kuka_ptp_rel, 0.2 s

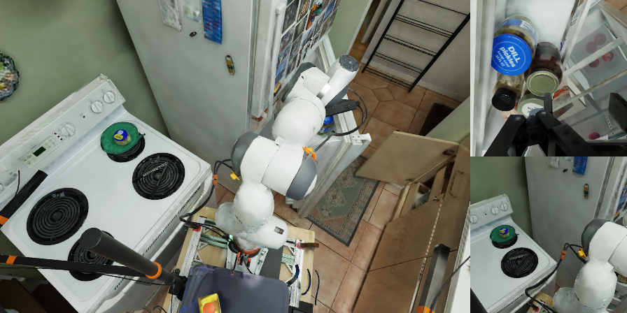R joints -6 -2 -13 -115 13 126 -57, 579 -166 267, 26 9 -96, -49 87 -5, 63. Camera -249 -5 1138, 50 12 -86, 24 -97 0

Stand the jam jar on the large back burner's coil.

PTP_REL {A1 -0.27, A2 2.22, A3 -0.38, A4 2.57, A5 1.83, A6 -1.00, A7 -1.81}
GRIP(63.5)
